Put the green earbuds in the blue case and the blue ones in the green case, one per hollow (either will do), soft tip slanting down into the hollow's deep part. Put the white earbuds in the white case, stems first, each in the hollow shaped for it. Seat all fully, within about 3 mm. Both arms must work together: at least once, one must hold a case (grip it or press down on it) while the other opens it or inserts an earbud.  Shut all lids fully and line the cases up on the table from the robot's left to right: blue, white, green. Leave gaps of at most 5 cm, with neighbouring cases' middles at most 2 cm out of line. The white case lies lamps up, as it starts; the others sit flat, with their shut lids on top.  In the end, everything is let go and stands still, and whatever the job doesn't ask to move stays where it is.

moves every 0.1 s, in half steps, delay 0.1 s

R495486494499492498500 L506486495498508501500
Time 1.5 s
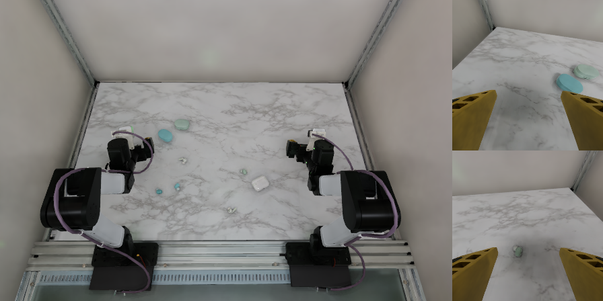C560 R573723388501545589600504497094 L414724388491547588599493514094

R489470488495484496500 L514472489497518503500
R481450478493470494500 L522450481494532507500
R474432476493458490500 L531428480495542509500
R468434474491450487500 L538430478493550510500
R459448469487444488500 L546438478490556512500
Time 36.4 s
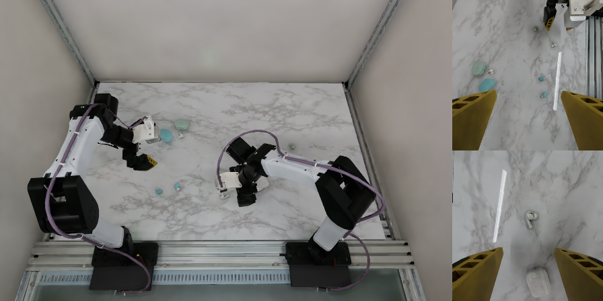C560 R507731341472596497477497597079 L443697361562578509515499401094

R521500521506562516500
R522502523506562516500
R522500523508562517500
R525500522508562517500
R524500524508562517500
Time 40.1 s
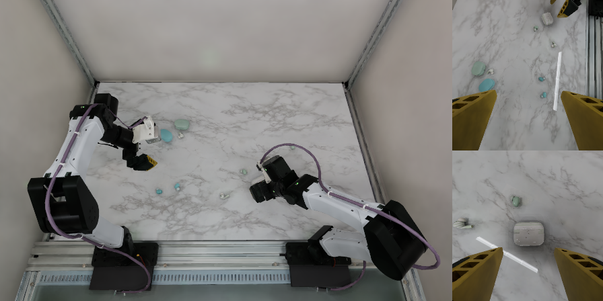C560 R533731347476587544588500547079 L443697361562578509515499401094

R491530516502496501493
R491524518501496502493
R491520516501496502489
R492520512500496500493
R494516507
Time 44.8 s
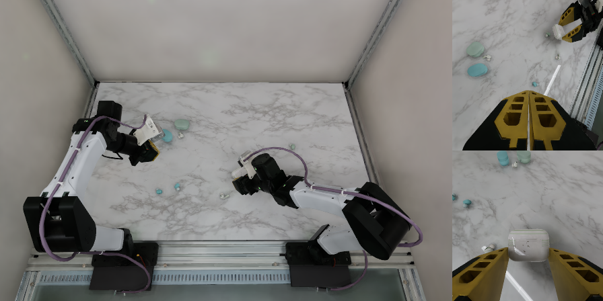C560 R511727355450569552575505566058 L446698359559578520550484415000

R391466518539464536490 L505492520490442497500
R391462516541462539490 L503492520493440496500
R392456514541462539490 L502492521493440496500
R389446516544462542490 L503490520495440496500
R385436516546462543490 L502488523495440496500
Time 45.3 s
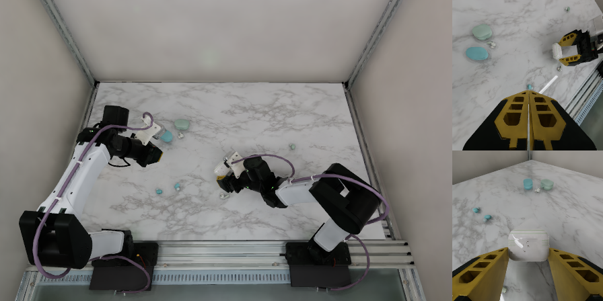C560 R494727359430552550560504580058 L448698359552580528574475437000

R382428518547460545490 L500488523495438496500
R385428515547460545490 L499488525495438496500
R389430509547460545490 L497488524497438497500
R395436503546462543490 L497488524497438497500
R399440498544462542490 L497486524497436497500
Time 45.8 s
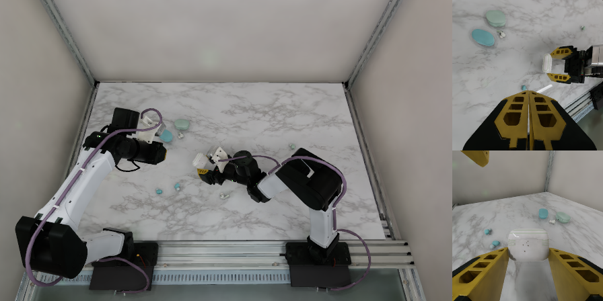C560 R475721365413526542543498590058 L450699359543584535589469466000

R410446493541464537490 L497486524497436497500
R422454490538466534490 L497482524499436498500
R449466483528474525490 L494480527504450499500
R458476479525478522490 L494476527505450497500
R462484479522480519490 L494476529502448499500
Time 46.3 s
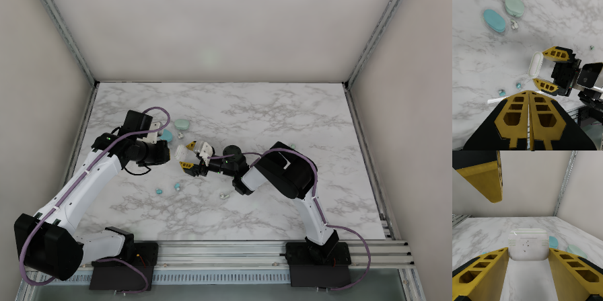C560 R460714368405504531530488595058 L452700358533587537594467495000

R464490481520482516490 L498474529501444498500
R470498481517484513490 L500474527499440498500
R483502480514488510490 L498480522496438499500
R489506480510492507490 L496484520494438498500
R494508479509494505490 L494484519494436498500
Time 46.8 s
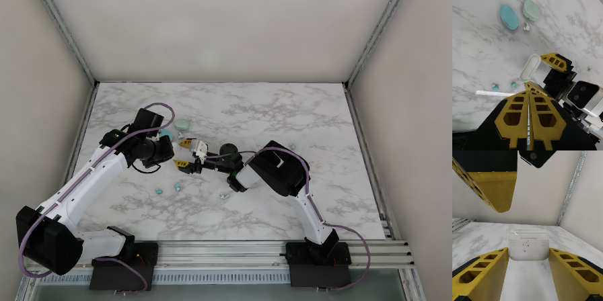C560 R455711368403495524524483596058 L454699359522589539590466526000

R494510479507494504490 L492484519494436500500
R495510480507494504490 L493484517494436500500
R495510482507494504490 L494486515494436500500
R496510484505496504490 L492488512494438500500
R499504489 L492488512494438500500
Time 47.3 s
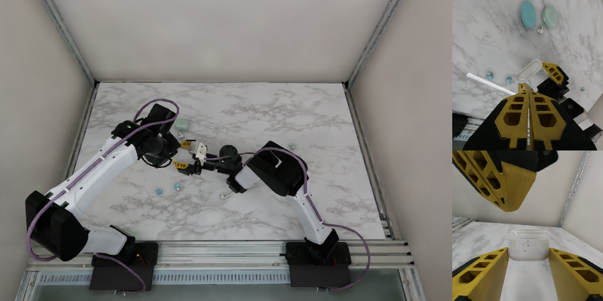C560 R454712367403493522522482596058 L455699360511593536575469558000

R500498494 L492488512493438502500
R502496499 L493486510493438502500
L493488508493440504500
R502506501 L492490506493440504500
R502508501 L491492504493444504500
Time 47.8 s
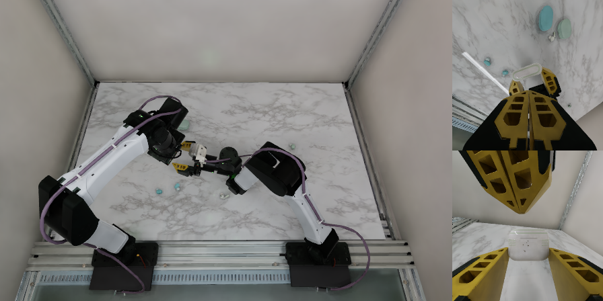C560 R454711366403491521522480595058 L457698361504595530554473580000

R502508501 L489492503493448504500
R502508501 L489492501494456505500
R502508501 L489492503496462507500
R502508501 L489494501498472508500
R502508501 L489494501500478508500
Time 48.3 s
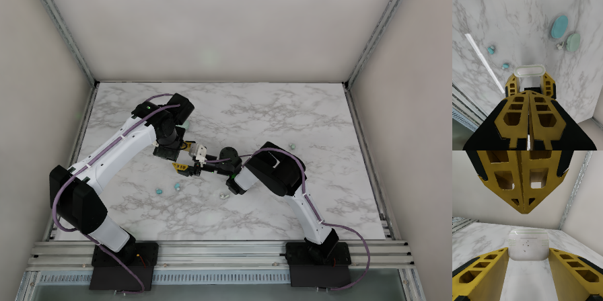C560 R454711366403491521522480595058 L458698362498597523528479594000

R502506501 L489494503502486509500
R502506501 L490492505504490507500
R502506501 L490492505504494507500
R500504500 L490492505504496509500
L492494506504496507500
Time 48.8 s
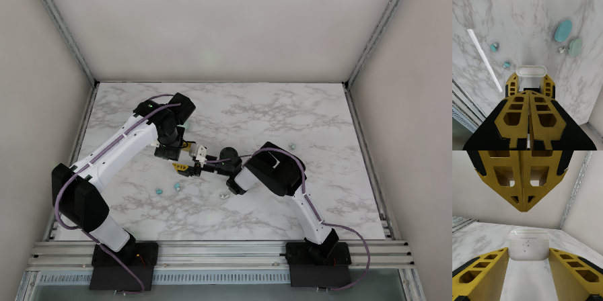C560 R454711366403491521522480595058 L458698361496598521521480596000

L493496504502498507500
L493500502
L496500501
hold
hold
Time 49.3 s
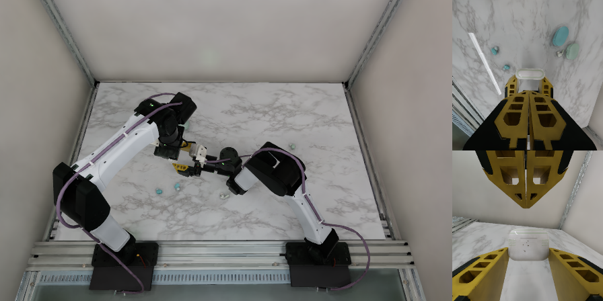C560 R454711366403491521522480595058 L456697362492597522521480596000

hold
hold
hold
hold
hold
hold
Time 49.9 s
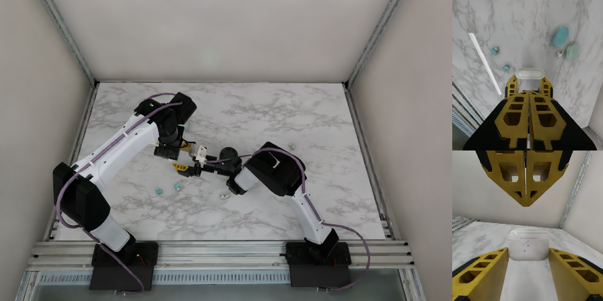C560 R454712366402492521522480596058 L456697362492597522521480596000

hold
L508516502499502498500
L515532506497502495500
L519544508496504493500
L522554509494504492500
L523554507496504493500
L521550508498504491500
L519544508500502492500
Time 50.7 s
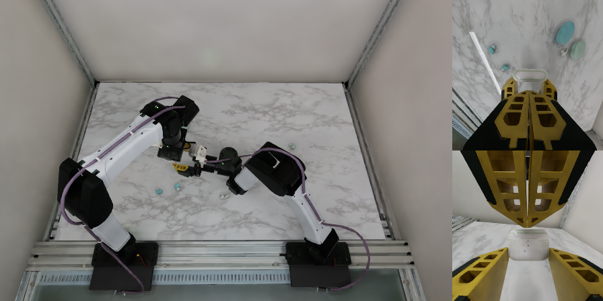C560 R454712366402492521522480596058 L458703363492598520521482596000

L519538508500502494500
L512530508500502494500
L507526504500502494500
L501524502498502493500
L498520501497504495500
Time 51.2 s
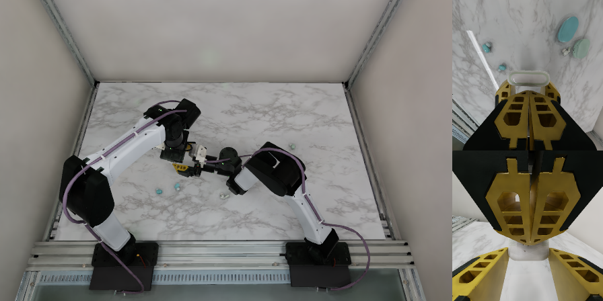C560 R454712366402492521522480596058 L459707364493598521521481596000

L499516502499504496500
L500516500
L498512499
L496508501
L494504500
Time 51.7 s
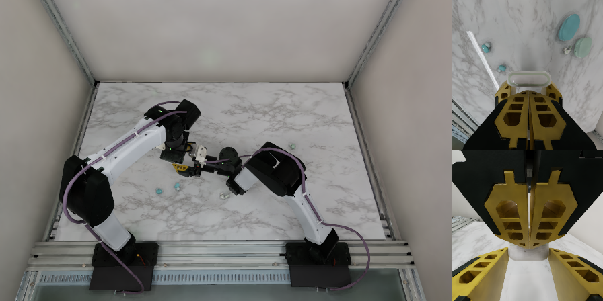C560 R454712366402492521522480596058 L459708364494598520522481596000

L492500500
L490498499
L488496499
L486496498500500494500
L484494499
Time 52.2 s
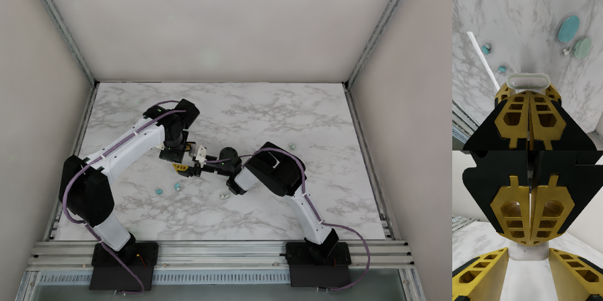C560 R454712366402492521522480596058 L458708364493598520522482596000

L482492499
L479490500
L475488501
L470488502
L468488503
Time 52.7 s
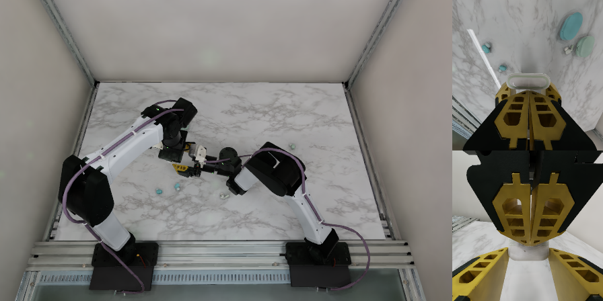C560 R454712365402492520522481596058 L458708364497598518523483596000

L464488502
R501496502 L462490503
R501496502 L459492505505498504500
R501496502 L457494504503498505500
R501494502 L457496504503498505500
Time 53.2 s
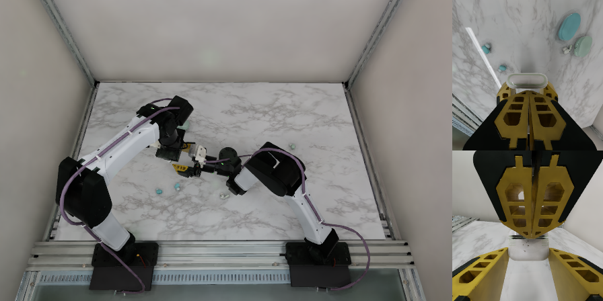C560 R454713366402493521522481596058 L457706365499598519523482596000

R502490501 L460498501502496507500
R502486501505500504490 L467498499503498505500
R502488501505500504490 L471486494503498505500
R502494501 L476472489
L477460487
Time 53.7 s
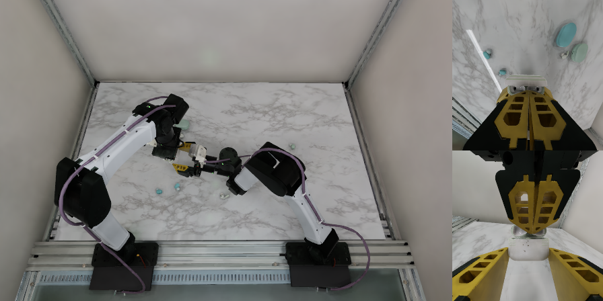C560 R454712366403492521522481596058 L454706366497598519522482596000

L478446489
L481452492
L483464493
L484478491
L485482496
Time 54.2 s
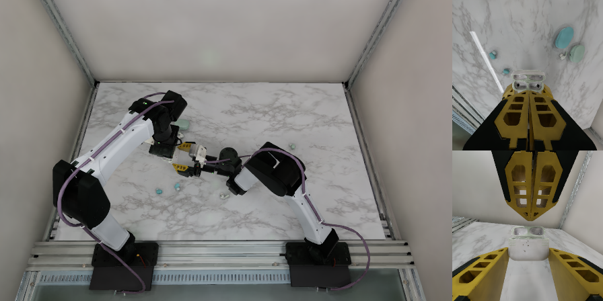C560 R454712365403491521522480595058 L453702364496598518522483596000

L486482498
L488482499
L490484499
L494490498
L496498499
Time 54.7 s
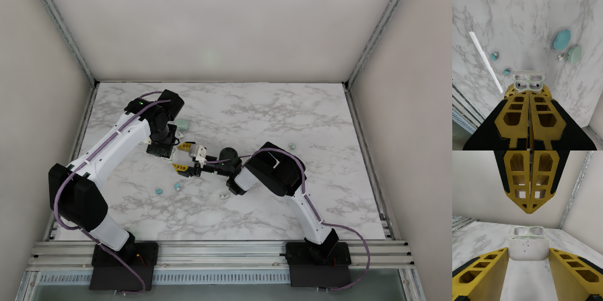C560 R454712365403491521522480595058 L451699364496598520522481596000

hold
hold
hold
hold
R513502518498504499490 L506508495503508503540
R529500537500510500490 L510512493507516504540
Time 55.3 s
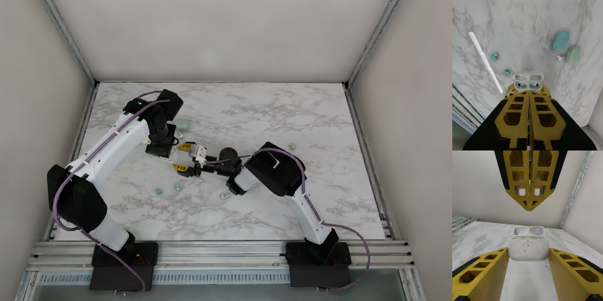C560 R454712365402492521522480595058 L451699364496598520522481596000

R545498559500514500490 L518518489513526506526
R557498575500520500490 L528520491519534506500
R552494565499518502490 L532518499520532504500
R549492560501516502490 L535518502524536503500
R547490560501516502490 L539522503528540504500
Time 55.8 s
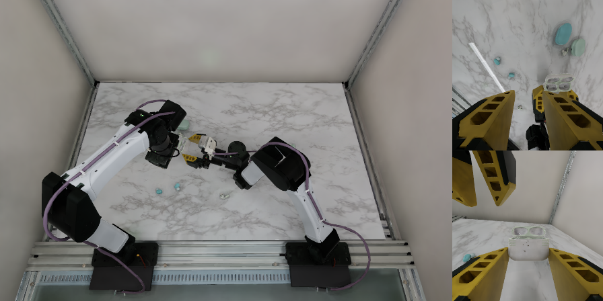C560 R463713376405493530531481593058 L452702359495597525537479590040

R546488557501516502490 L544524500530546505500
R545490555501514502490 L546522501532548505500
R532488541501510502490 L548518506534548504500
R520488531501508502490 L548518506534548504500
R509488519 L550518506534548504500
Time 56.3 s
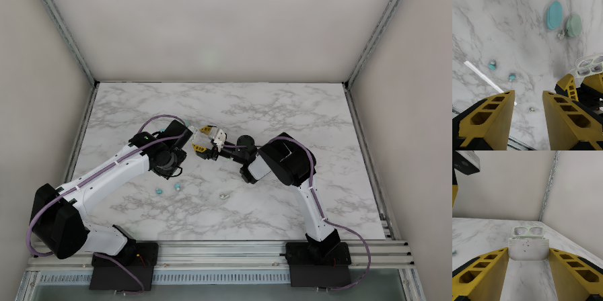C560 R472713386408493539539481590058 L456708355499593538562471573040

R503488511 L550516506534548504500
R502488509 L550516506535548502500
R502488509 L553514505535548502500
R501488511 L553512505535548500500
R501488511 L555510504535550500500
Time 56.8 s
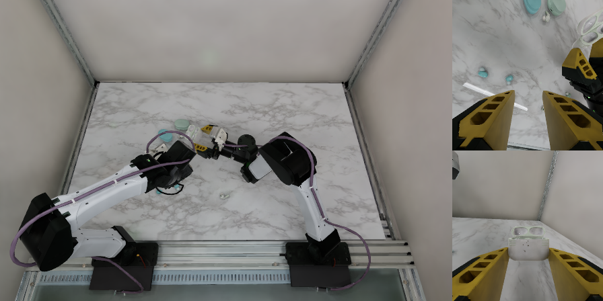C560 R472714387408494539540481590058 L460714351506587549580467550040

R502488509 L555508504535550500500
R502488509 L558506502535550500500
R500488508 L560506503535550500500
R498488506 L560506501536550498500
R499492504 L561504499536550498500
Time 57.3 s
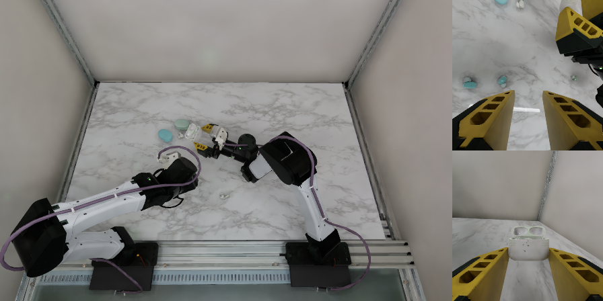C560 R472713387409493540540480589058 L466719348517581557593467518040

R500496500 L561500497537550496500
L563498498537550496500
L564496496537552494500
L564496494535552494500
L567496490535554494500
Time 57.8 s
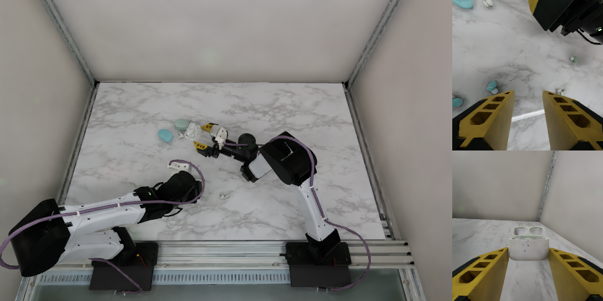C560 R472712388409492540541480589058 L471726345530573561595475483040

L573496486533556493500
L573498484531558492500
L572502481529558494500
L571502479529558492500
L571500477529558492500
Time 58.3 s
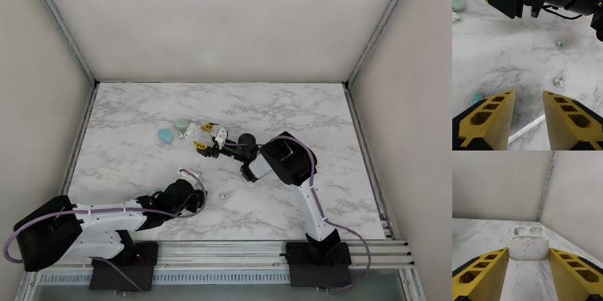C560 R472712388409492540541480589058 L476730342543567561588484456040

L570496475530556490500
L562486481524546488500
L558482481523542486500
L553480482519536485500
L547488480516534488500
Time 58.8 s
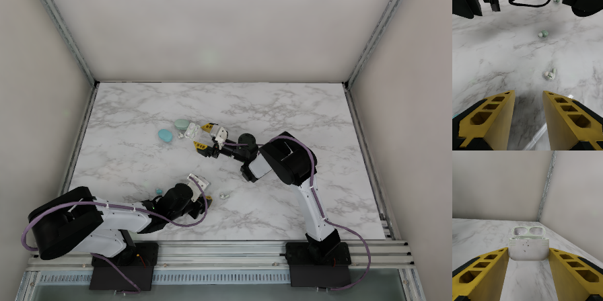C560 R472712388409492540541480589058 L482734340555562556573495432040

L540486483512528487500
L540486483512528487500
L539488480512528487500
L535492481510524488500
L532488482510522488500
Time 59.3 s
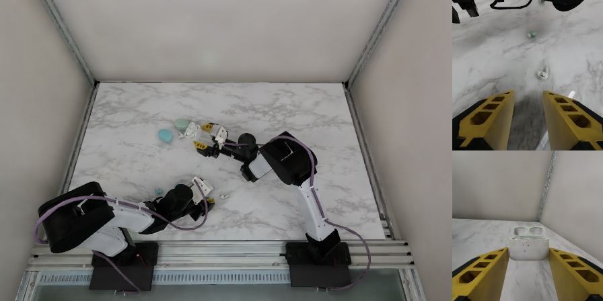C560 R472712388409492540541480589058 L485735338561560552565500424040

L532486484510522488500
L529484486508518488500
L527488485504516487500
L525486486504512487500
L523488486502512486500
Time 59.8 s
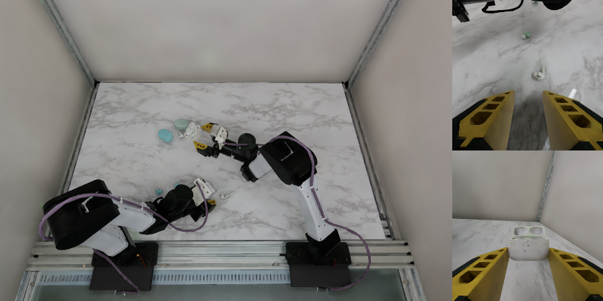C560 R472712388409492540541480589058 L486735338563559550561503421040

L520488487502510486500
L521488485501510488500
L520486489501508488500
L520482495503506488500
L515484500503504490500
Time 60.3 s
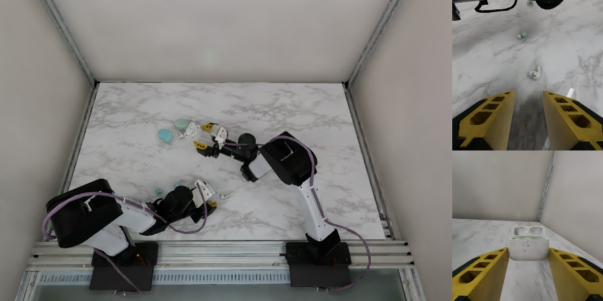C560 R472712388409492540541480589058 L487736336566557548558501418040

L508488500502502494500
L504492501
hold
hold
hold
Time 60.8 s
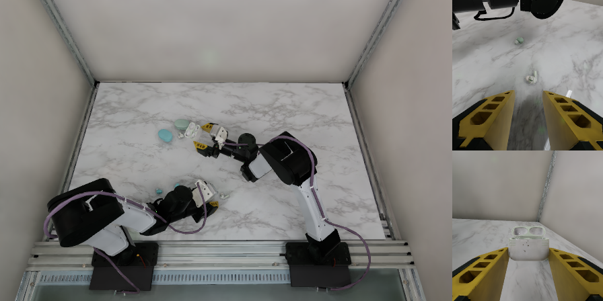C560 R472712388409492540541480589058 L489734336569555547556500417040

L513508506
L524518509500502500500
L526518510
L533508516
L540490520507502492500
L538490521507502492500
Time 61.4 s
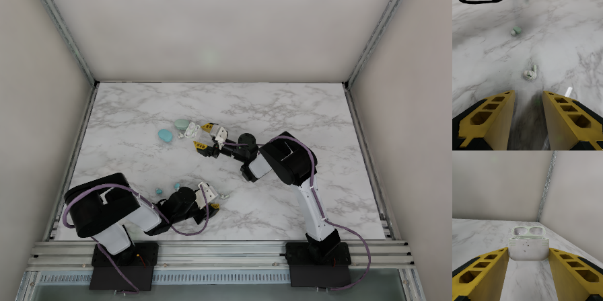C560 R472712388409492540541480589058 L490739336568558545556500417040

L530492517504502493494
L530494517504502495494
L528496519
L528500519
L526502518
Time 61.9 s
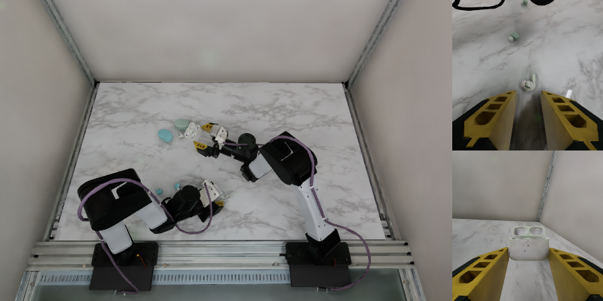C560 R472712388409492540541480589058 L494740338569556545555500417035

L523502515
L516502511
L510502509
L508504507
L508504507
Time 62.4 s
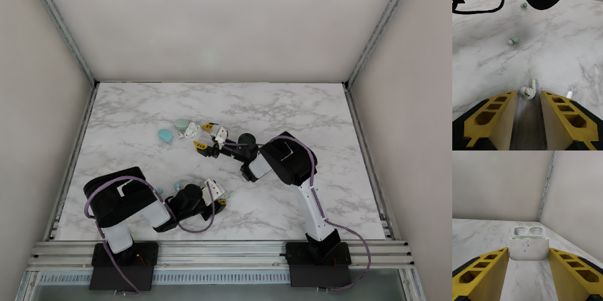C560 R472712388409492540541480589058 L496740339570555546555500416035

L508504507
L507504506
L503504503
hold
hold
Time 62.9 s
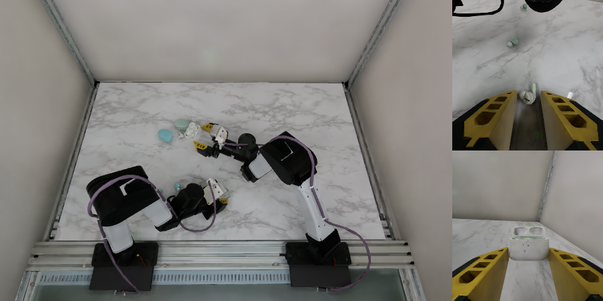C560 R472712388409492540541480589058 L497740340570554546555500416035

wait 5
L498502499
L496502499
L492502498500498500495
L488502497500498500495
L488502497500498500495
L490502497
L488502497
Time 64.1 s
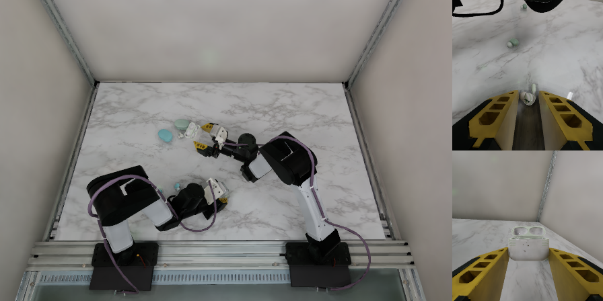C560 R472712388409492540541480589058 L498740340570554546555500416029

L488502497
L490502497500498500495
L490502497499498502495
L494502500499498502494
L494502500499498502494
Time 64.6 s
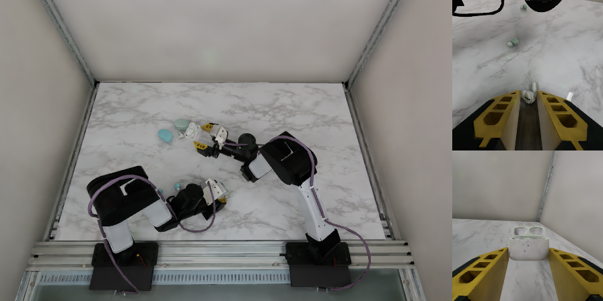C560 R472712388409492540541480589058 L497740340571554546555500416024

L494502500499498502494
L496502499499500502494
L496502499499500502495
L498502499499500502495
L500494500499500502507
L500486500
